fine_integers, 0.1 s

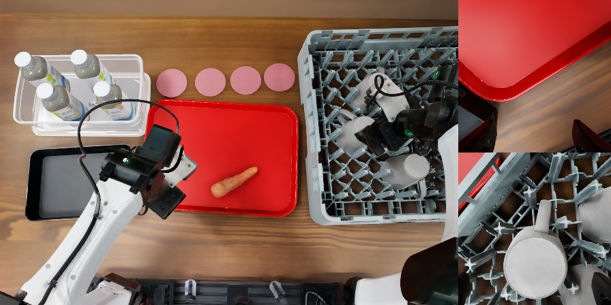R 389 -301 162, 30 29 -91, 66 -75 -2, 88. L 224 170 126, -4 2 -100, -63 -78 1, 55. Camera 145 5 880, 23 2 -97, 2 -100 -2
38855,-30137,16153,-27297,-10266,-5838,8842,22396,16972,12571,-29567,10443,681,5509

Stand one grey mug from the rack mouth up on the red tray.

38855,-30137,16153,-27297,-10266,-5838,8778,24746,8888,11871,-28343,13301,230,5585
